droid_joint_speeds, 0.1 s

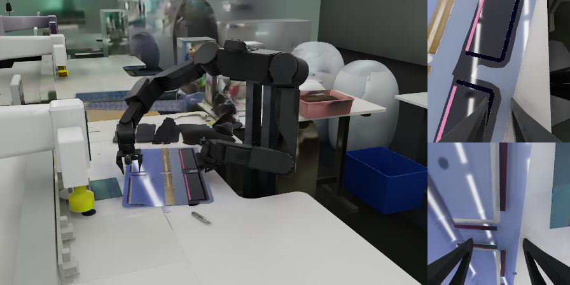R joints -40 54 66 -79 -58 23 67, 494 -349 20, -5 3 -100, 74 -67 -6, 67. L joints 18 -10 -64 97 16 -51 -56, 286 -111 21, -14 -53 -84, -89 44 -13, 30. Torso joints 20. Base. Camera 1588 1071 794, -71 -61 -34, -65 76 0

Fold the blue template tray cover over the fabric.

[-0.01, 0.11, -0.04, -0.19, -0.11, -0.14, 0.20, 0.33, -0.02, 0.00, 0.00, -0.01, 0.01, 0.01, -0.03, 0.70, 0.000, 0.000, 0.000, 0.01]
